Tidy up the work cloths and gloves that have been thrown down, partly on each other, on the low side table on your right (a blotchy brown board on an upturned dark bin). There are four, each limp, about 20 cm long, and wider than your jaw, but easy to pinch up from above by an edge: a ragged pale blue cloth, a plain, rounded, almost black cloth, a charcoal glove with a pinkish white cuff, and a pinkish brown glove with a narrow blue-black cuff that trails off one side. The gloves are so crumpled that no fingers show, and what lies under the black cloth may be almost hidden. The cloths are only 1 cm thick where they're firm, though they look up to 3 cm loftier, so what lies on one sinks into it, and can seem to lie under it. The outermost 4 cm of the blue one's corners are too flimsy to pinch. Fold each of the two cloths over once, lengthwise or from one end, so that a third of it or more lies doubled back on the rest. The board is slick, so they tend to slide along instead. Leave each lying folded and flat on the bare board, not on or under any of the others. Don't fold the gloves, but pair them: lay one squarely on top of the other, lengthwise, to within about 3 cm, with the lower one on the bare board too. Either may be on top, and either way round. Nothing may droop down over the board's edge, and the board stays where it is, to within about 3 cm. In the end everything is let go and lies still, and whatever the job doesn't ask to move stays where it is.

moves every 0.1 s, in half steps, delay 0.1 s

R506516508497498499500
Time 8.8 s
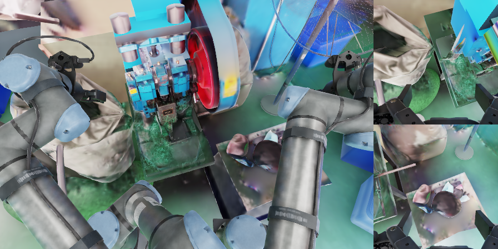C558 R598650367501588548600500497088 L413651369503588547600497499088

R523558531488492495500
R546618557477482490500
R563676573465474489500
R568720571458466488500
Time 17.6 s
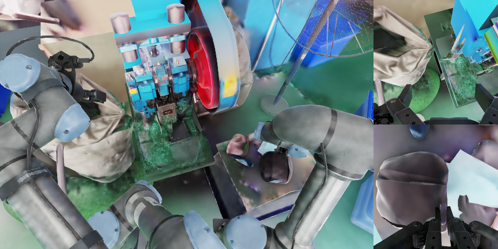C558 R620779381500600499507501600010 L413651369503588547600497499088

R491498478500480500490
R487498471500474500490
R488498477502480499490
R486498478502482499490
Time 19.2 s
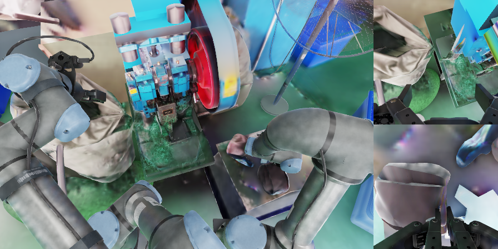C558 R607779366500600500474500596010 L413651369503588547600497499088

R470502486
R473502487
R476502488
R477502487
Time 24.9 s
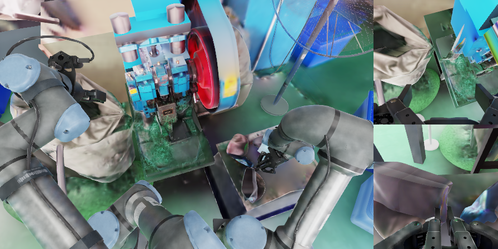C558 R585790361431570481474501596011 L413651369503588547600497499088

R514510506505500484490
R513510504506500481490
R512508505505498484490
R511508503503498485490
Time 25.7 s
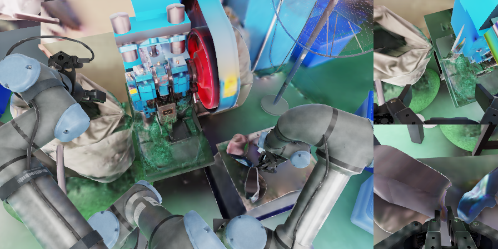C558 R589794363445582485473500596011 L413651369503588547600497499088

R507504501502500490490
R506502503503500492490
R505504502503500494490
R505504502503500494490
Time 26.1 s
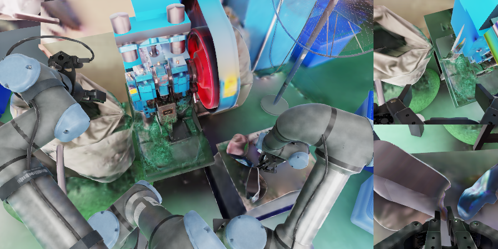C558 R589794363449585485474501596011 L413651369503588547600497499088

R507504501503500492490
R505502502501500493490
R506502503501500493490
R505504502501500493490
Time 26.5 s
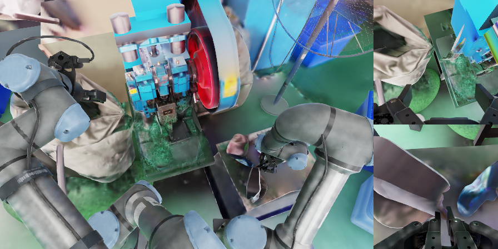C558 R590795363452587487474500596011 L413651369503588547600497499088

R505504502503500492490
R505504502503498492490
R505504502503498492490
R508504503501500493490
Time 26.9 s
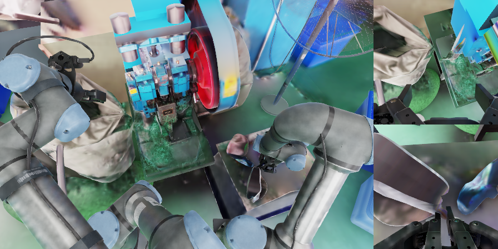C558 R591796364457589488473500596011 L413651369503588547600497499088

R505502502
hold
hold
hold
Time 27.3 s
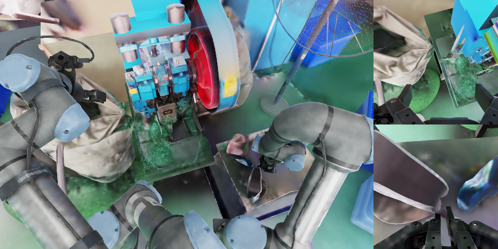C558 R592796364458590488474501596010 L413651369503588547600497499088

hold
R504500500495502487490
R507500501489506474490
R510500502484510465490
R511498503484512465490
R511498503484510465490
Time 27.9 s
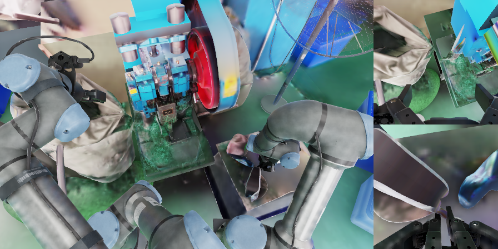C558 R593796364472594483479511597010 L413651369503588547600497499088

R511498503484510465490
R510500502482510466490
R509498500482512466490
R510498502482510466490
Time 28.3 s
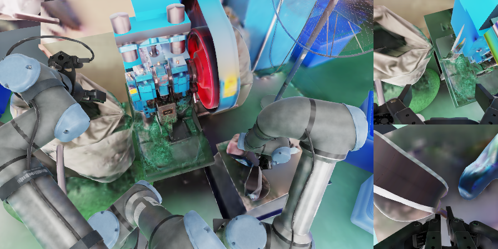C558 R594796364492596474490525596010 L413651369503588547600497499088

R508498503484510465490
R510498506492506471490
R511500503497504477490
R511502503501502484490
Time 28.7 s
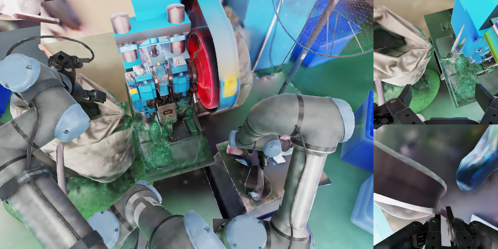C558 R596795365511594466502534594010 L413651369503588547600497499088

R510502502501502484490
R508502503502502486490
R508502503500502487490
R508502503501502488490
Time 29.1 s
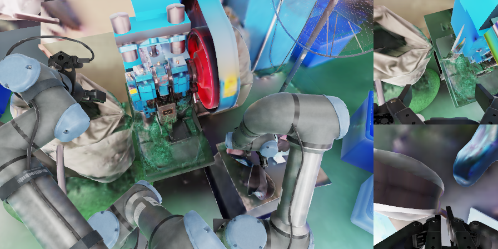C558 R598795366519592467506533594010 L413651369503588547600497499088

R505502502499502494490
R505502502504498495490
R504502503504496495490
R505500502508492494490
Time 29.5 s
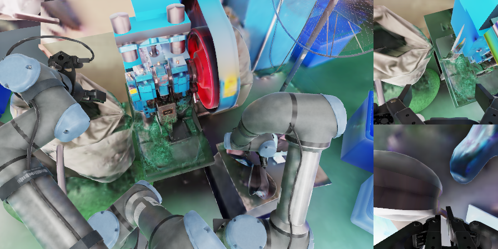C558 R599795366522592468507531595010 L413651369503588547600497499088

R505500504506494495490
R506500503508492494490
R505500504506496495490
R503500501506494495490
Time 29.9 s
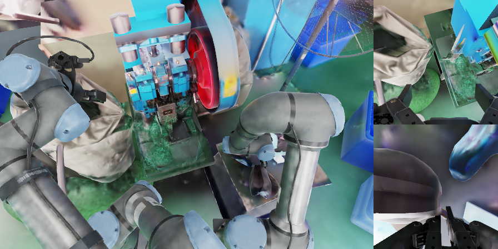C558 R600795367527592473504526596010 L413651369503588547600497499088

R504500503504494495490
R505500502506492495490
R506500503506494495490
R505500502508494494490
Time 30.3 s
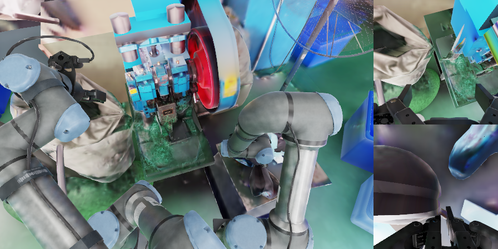C558 R601795368532592479501522598010 L413651369503588547600497499088

R504502503504496495490
hold
hold
hold
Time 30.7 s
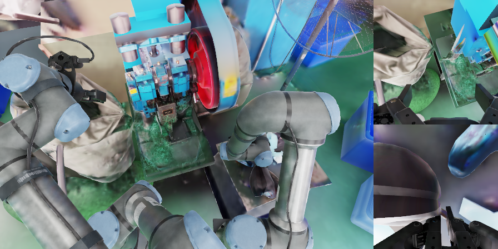C558 R601795368534592482500520598010 L413651369503588547600497499088

hold
R502500504505492493490
R505498504511486487490
R505498504513482486490
R505498504511486490490
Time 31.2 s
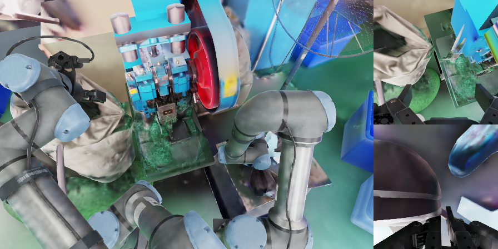C558 R602795369539591488495515599010 L413651369503588547600497499088

R503500505509488491490
R503500505511488490490
R505500504512486489490
R505498504512486489490
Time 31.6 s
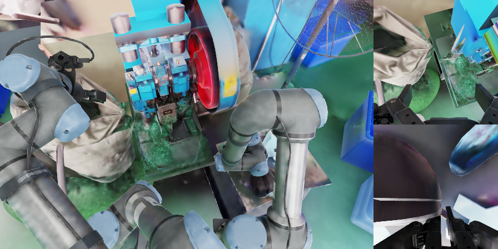C558 R602795370546589497488509599010 L413651369503588547600497499088

R504498503509490491490
R502500504508486494490
R501504502510482493490
R501504502508482494490
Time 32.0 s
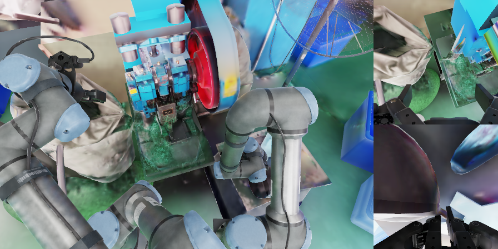C558 R603795371550586507479504598010 L413651369503588547600497499088

R503504501510482493490
R504504503510480493490
R502504499510482493490
R500502500505490497490
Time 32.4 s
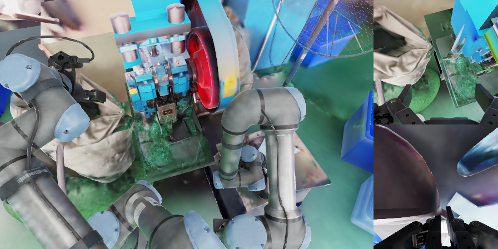C558 R603796371553583519467499595010 L413651369503588547600497499088

hold
hold
hold
hold
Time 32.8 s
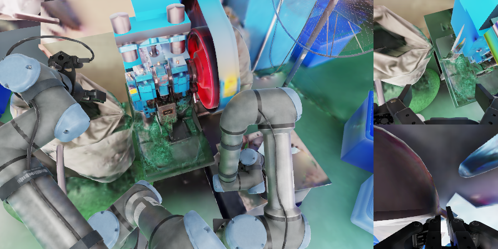C558 R603796371553582522465497593010 L413651369503588547600497499088

R500498500500500500534
R498496501500500500534
R498494496493502513534
R496494493489504526522
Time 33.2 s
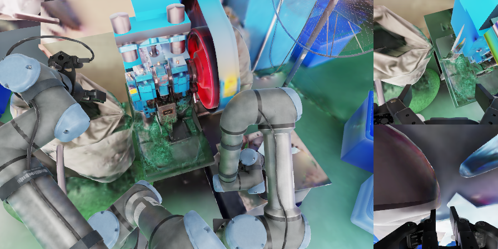C558 R603796371552583522465498594028 L413651369503588547600497499088

R498492492487506536510
R495494491489504535500
R495492491489504535500
R495492491489504535500
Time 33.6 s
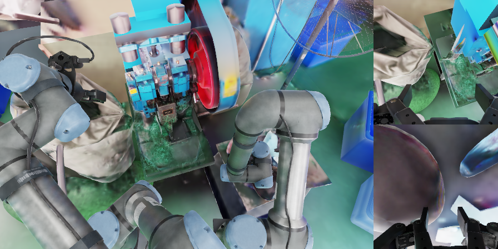C558 R602795368531594512468499595044 L413651369503588547600497499088

R496492493487506536500
R498492492487504536500
R498492492486504534500
R497490490488504533500
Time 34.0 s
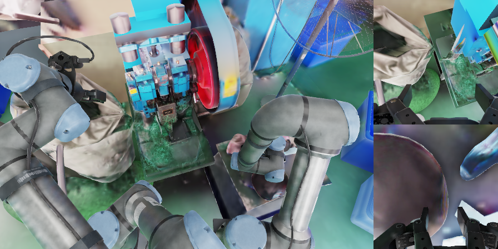C558 R602794367512599504471500596044 L413651369503588547600497499088

R497494495493504522500
R500496500498502510500
hold
hold
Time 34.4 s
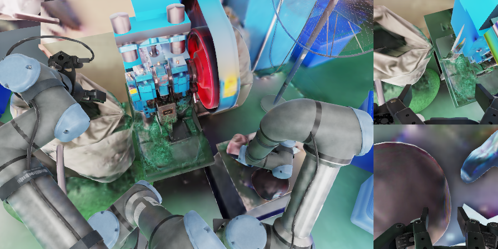C558 R601793366499600499473500596044 L413651369503588547600497499088

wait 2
R498500501
R498502501500498500500
R498504501
R498506501500496500500
R497506504
R497506504502496499500
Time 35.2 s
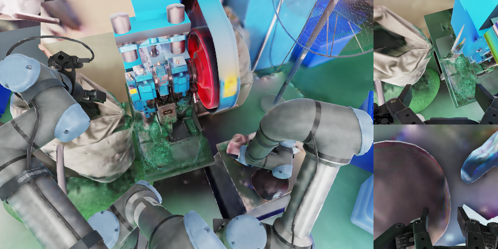C558 R601794366499600499472501596044 L413651369503588547600497499088

R497506504
R498506501
R497506499500498500500
R498504501
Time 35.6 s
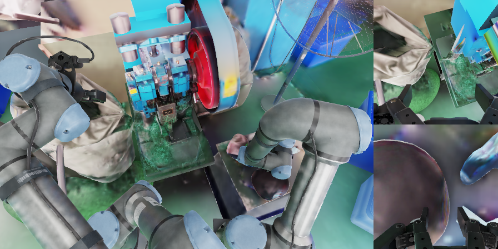C558 R601795366500600500470500596044 L413651369503588547600497499088

R498506501500496500500
R498506501
R498506501
R497504504500498500500
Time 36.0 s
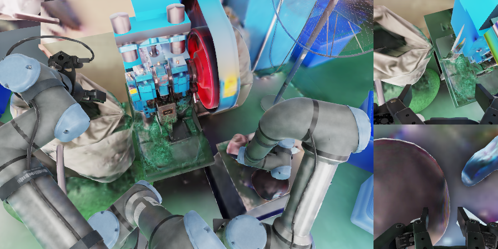C558 R601796366500600500469500595044 L413651369503588547600497499088

R497506504
R497506504500496500500
R498504501
R498504501
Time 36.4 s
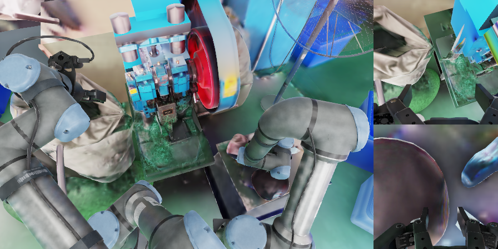C558 R600797366500600500467500594044 L413651369503588547600497499088

R498504501
R498506501
R500506500
R500506500
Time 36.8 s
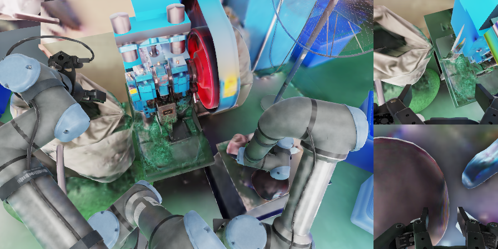C558 R600797366500600500467500594044 L413651369503588547600497499088

R500506500
R501506502
R501506502
R501506502
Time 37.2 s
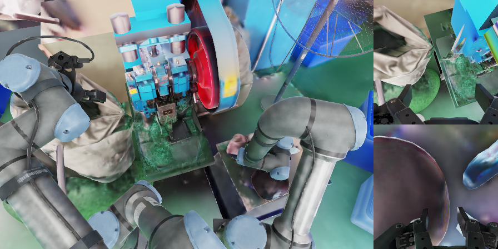C558 R600798366500600500467500594044 L413651369503588547600497499088

R500506500
R500506500
R500504500
R500504500
